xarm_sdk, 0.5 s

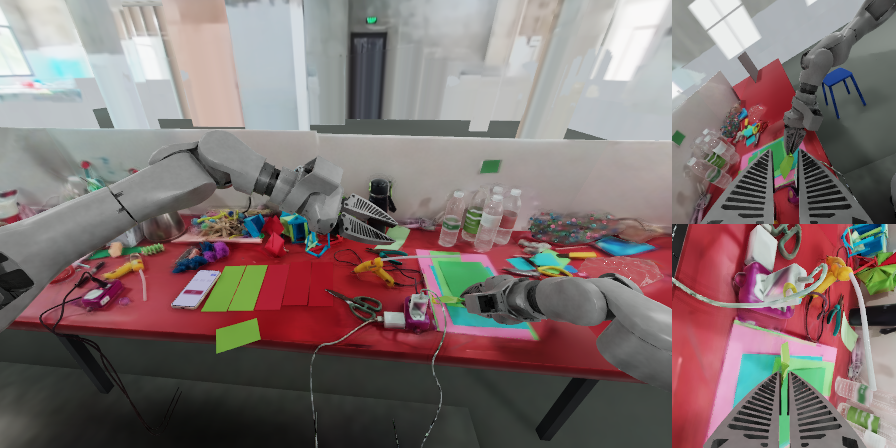R 569 -316 79, 70 11 -71, 70 10 71, 9. L 509 -75 328, 5 -89 -46, -85 20 -48, 31. Base. Camera 43 26 612, 87 1 -50, 0 -100 -1
right.set_servo_cartesian([569.5, -315.7, 79.1, 135.0, -0.2, 98.5])
right.set_gripper_position(61)
left.set_servo_cartesian([508.5, -75.2, 328.3, -133.4, -48.6, -141.6])
left.set_gripper_position(222)
base.move(0.0, 0.0, 0.0)

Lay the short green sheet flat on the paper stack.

right.set_servo_cartesian([554.4, -316.9, 55.5, 134.9, -0.2, 98.6])
right.set_gripper_position(0)
left.set_servo_cartesian([508.6, -75.1, 328.2, -133.5, -48.5, -141.6])
left.set_gripper_position(224)
